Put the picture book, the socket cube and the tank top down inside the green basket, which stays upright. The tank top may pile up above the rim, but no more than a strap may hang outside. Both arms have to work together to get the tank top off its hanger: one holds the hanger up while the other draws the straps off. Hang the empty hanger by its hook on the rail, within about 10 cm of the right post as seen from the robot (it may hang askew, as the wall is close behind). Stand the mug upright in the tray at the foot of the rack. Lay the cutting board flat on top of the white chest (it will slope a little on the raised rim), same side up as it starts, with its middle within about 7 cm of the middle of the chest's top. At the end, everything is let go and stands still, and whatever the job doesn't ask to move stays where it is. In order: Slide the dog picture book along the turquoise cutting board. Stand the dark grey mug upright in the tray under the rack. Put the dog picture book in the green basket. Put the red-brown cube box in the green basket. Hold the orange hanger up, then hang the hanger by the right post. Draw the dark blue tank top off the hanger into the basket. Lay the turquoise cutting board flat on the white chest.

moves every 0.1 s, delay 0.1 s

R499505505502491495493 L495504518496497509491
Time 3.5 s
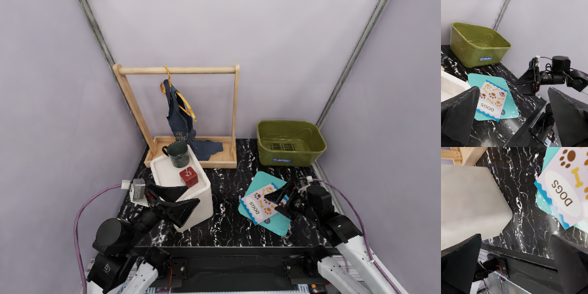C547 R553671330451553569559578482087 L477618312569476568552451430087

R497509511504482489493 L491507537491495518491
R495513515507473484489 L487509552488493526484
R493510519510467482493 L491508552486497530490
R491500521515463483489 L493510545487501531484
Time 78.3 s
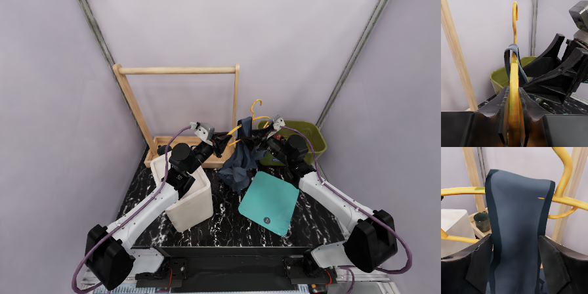C547 R526619380429482569570501572057 L507607367569470565569502428011

hold
hold
hold
hold
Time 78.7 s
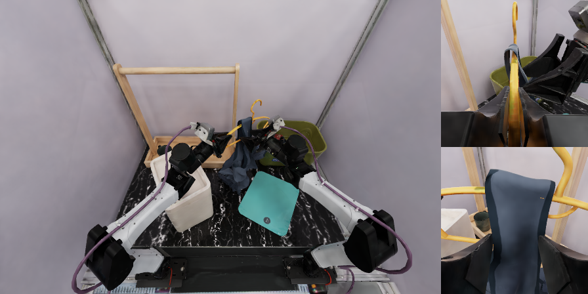C547 R526619380429483569570501572057 L507608367569470565569502428011

hold
hold
hold
hold
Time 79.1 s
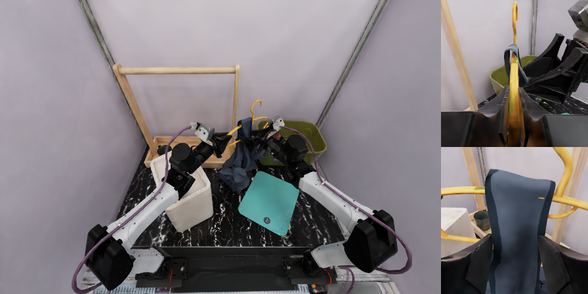C547 R526620380429483569570501572057 L508608367569470566569502428011

hold
R500498500
R497493496503502499490
R495488493504503498490
R491484489505504496490
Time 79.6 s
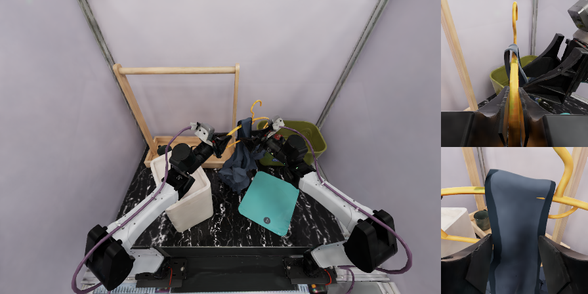C547 R525620380430484570571501571057 L507608367569470566569502428011

R488481484506503494490
R486478481507502493490 L502501500
R486478480507501492490 L503502501
R492482486506501494490 L502503501
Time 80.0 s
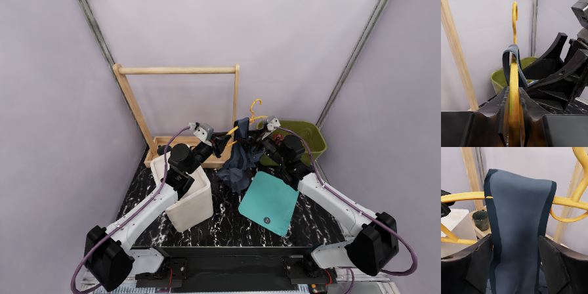C547 R520617376431485571572496569057 L507607367569469565569503428011

R498487491505501496490 L502504502
R503481496504501497490 L502504502
R506472499504500498490 L502504502
R507463500503500498490 L502504502
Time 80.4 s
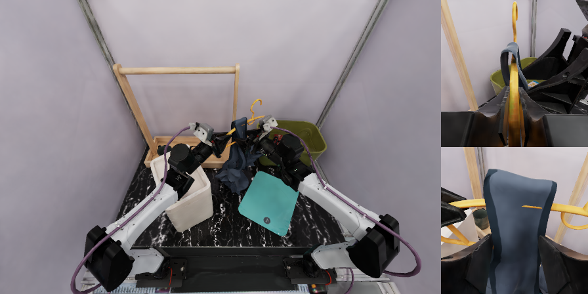C547 R519614375431488571572494569056 L507607366570469564569504427011

R508459502504500499490 L501504503
R508464504500499499490 L500504504
R509468507496499500490 L499505504
R511461508495499502490 L500507504497499502490
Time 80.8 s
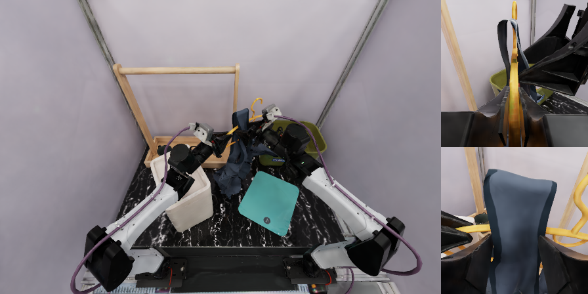C547 R520604375431489571572494569056 L507606366569467565569503428011

R511457506495498505490 L501507503497500502490
R508473503495498504490 L501504502
R505491501495497502490 L498499501
R505494499499498502490 L496498500
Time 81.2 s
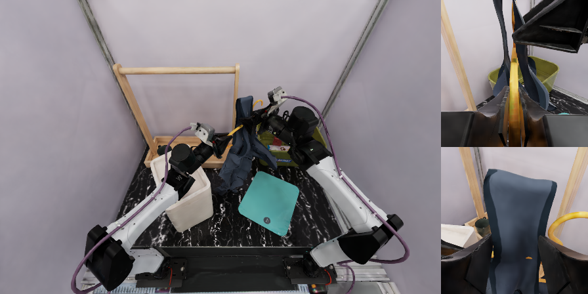C547 R522595378431491572573500569056 L508608366571471564568503427011

R506492500 L494496499
R509488503503498502490 L490491495
R512487507503499502490 L486487491
R516486511504499502490 L481483485
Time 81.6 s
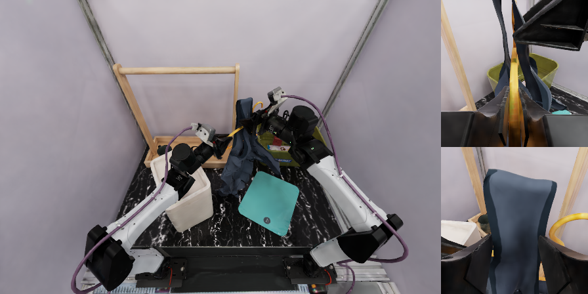C547 R523596378430494571571503570056 L508609366571473565568502426011

R520484514505500502490 L476478480
R525483518506501501490 L471476476503499498490
R535483526507504501490 L468472472504499498490
R544484534507508500490 L466470468505500499490
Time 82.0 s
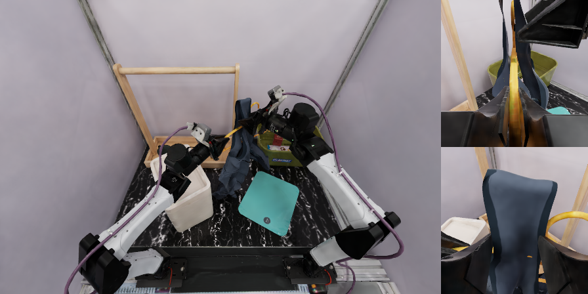C547 R520596377422494562562506578056 L504608363570475567569499428011

R554486541508512500490 L465468464506501499490
R558484541509516499490 L470469467508502499490
R563481541511520498490 L475469469510502500490
R565479544513525498490 L480468472511503499490
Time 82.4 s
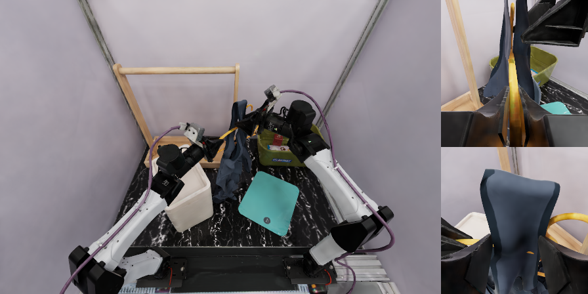C547 R517597375414496551551513585057 L499607360570478568570496428011

R566480547514527497490 L482469475511502498490
R566481550515529498490 L482470477511501498490
R565481550515529498490 L482470477511501498490
R565481550515529498490 L482470477511501498490
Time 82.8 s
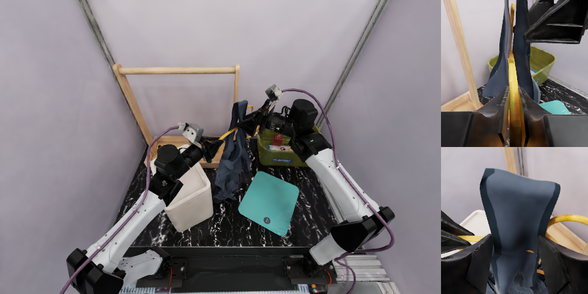C547 R517597374413496550549513586056 L499607360570478568569496428011

R565481550515530498490 L482470477511501498490
R565481551515530498490 L482470477511501498490
R565481551515530498490 L482470477511501498490
R565481551515530498490 L482470477511501498490
R565481551515530498490 L482470477511501498490
R565481551515530498490 L482470477511501498490
R500500500500500500490 L500500500500500500490
hold
R503499502 L500499500
R504498503 L499497500
R504497503 L498496499
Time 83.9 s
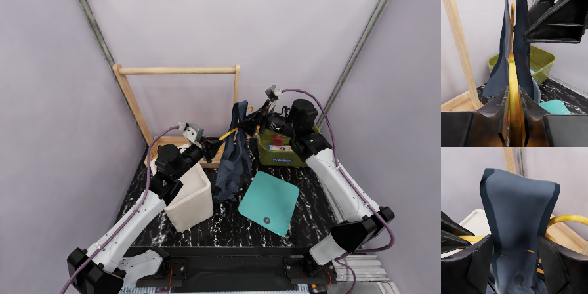C547 R517597374414497551550514585056 L500608360570479568569496428011

R504497503 L497496499
R504496503 L497495499
R503496502 L497495499
R502494501505507500490 L498495499
R501493500508512499490 L498495498
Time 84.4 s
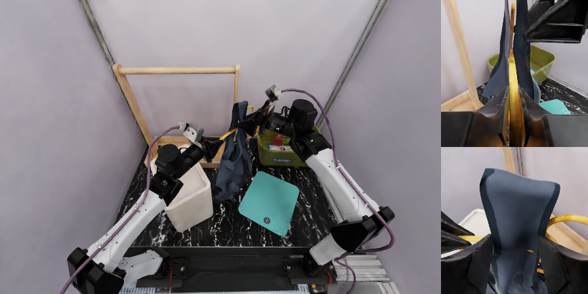C547 R517598374414497551550514585056 L500608360570479568569496428011

R500491500511518499490 L499495498
R502489500514523499490 L499495497
R502485500515524499490 L499494497
R503483500515524499490 L499494497
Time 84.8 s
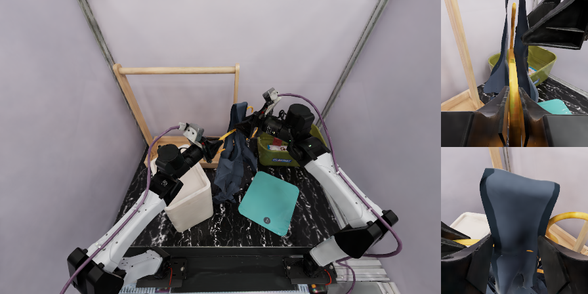C547 R516598374423496563563508577056 L499608360570480569569496428011

R505484501513519500490 L500495497
R507485503511513501490 L500496498
R511487505508509501490 L499496497
R512488506507507501490 L497494496
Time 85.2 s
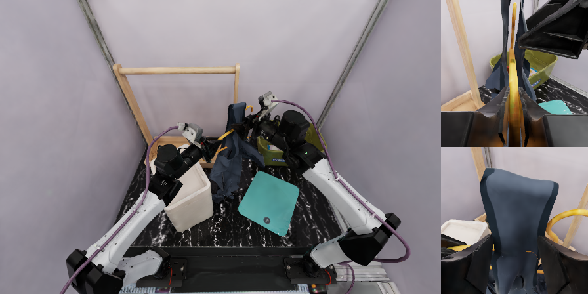C547 R515597373430494571571503571056 L499607360570479569570497428011

R514489508507506501490 L494491492
R516489510507505501490 L491488489
R521490514507505501490 L486484484
R524493516506505501490 L483482482
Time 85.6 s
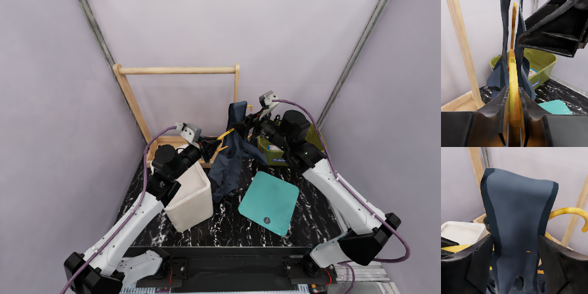C547 R517596375432492573573502569056 L497605358570478568569498428011

R523495517505503501490 L480481481
R521499516504501500490 L477482482
R520501516503499500490 L477484482497500500490
R519504517 L477485482496500500490
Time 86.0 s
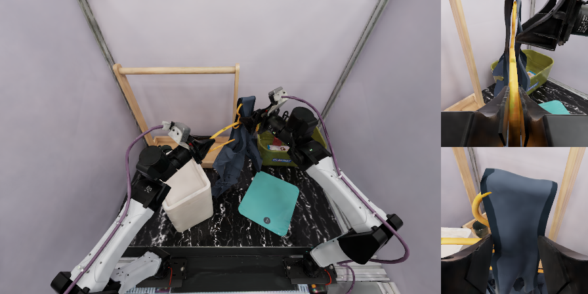C547 R526594381435489575576501565056 L490597351571475566568499427011

R516506517502498499490 L477481484495500500490
R513508516501497499490 L478476485495499500490
R507506511501496499490 L483481490495499500490
R507505510501496500490 L484481490495499500490
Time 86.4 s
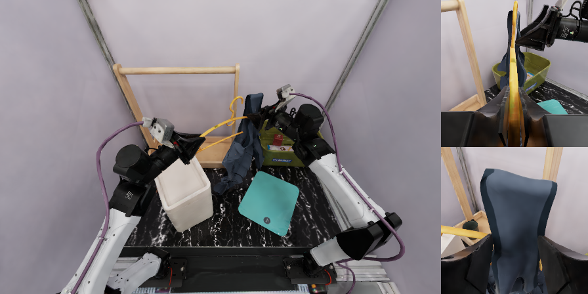C547 R532596387437489577577500564056 L484587344571474566568501427011

R509503511502496500490 L482482490494499500490
R508501509502497500490 L484485494493499500490
R510501511502497500490 L483482493494499500490
R510500511501497500490 L484483494492500500490
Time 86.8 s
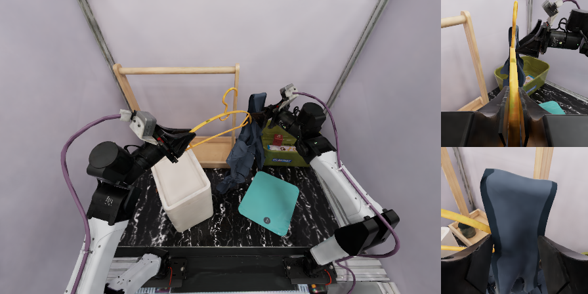C547 R536598390436490576577499564056 L478577337571473565568502427011

R508498509502496501490 L486488498492499500490
R510496509502497501490 L486487498492499500490
R509494507503496501490 L487491500491500500490
R508493507503496501490 L486490502491499499490
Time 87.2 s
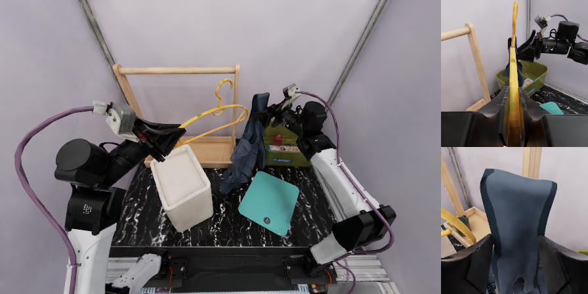C547 R541600395436491576576499564056 L473568332571474565568504427011

R504492504503497502490 L490496505491500499490
R503493503502497502490 L493500505491501498490
R502493502502497502490 L493501506491500498490
R503493503502497501490 L491499508491499498490
